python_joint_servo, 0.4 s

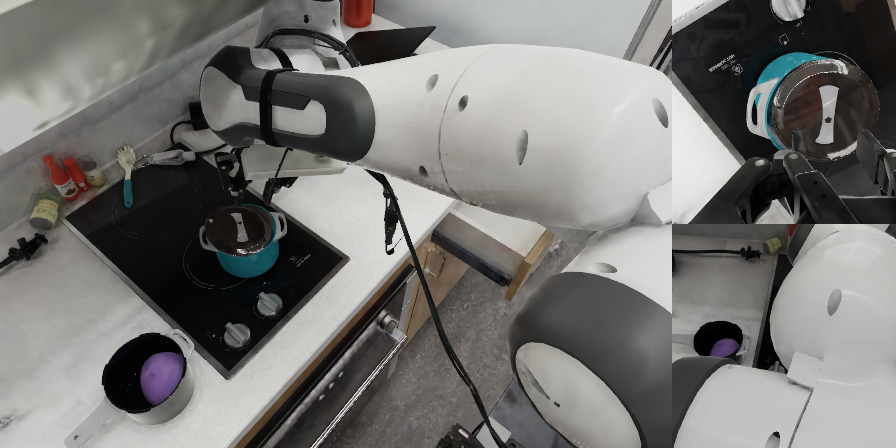R joints -11 17 -4 -101 20 123 5, 661 -107 165, 18 24 -95, 46 84 30, 43. Camera 232 193 767, 39 -46 -80, -76 -65 0
arm.servo_j([-0.186, 0.296, -0.068, -1.757, 0.355, 2.148, 0.083])
arm.gripper.move(0.043)

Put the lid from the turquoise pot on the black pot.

arm.servo_j([-0.177, 0.335, -0.057, -1.732, 0.353, 2.165, 0.128])
